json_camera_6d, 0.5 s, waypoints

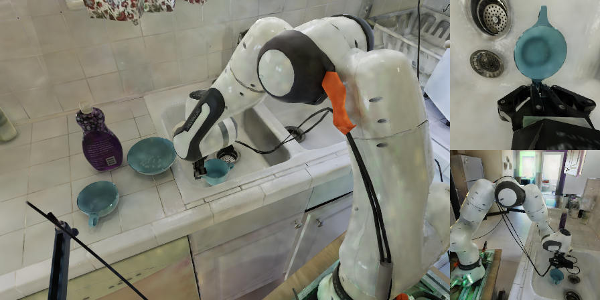R -100 91 1037, -10 71 69, 33 68 -66, 9. Camera 659, 0 -70 -71
{"arm": {"position": [-0.100, 0.091, 1.037], "rotation": [0.939, -0.163, 0.302, 0.328, 0.680, -0.656], "gripper": 0.009}}

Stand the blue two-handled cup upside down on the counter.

{"arm": {"position": [-0.096, 0.072, 1.010], "rotation": [0.941, -0.161, 0.297, 0.326, 0.671, -0.666], "gripper": 0.000}}
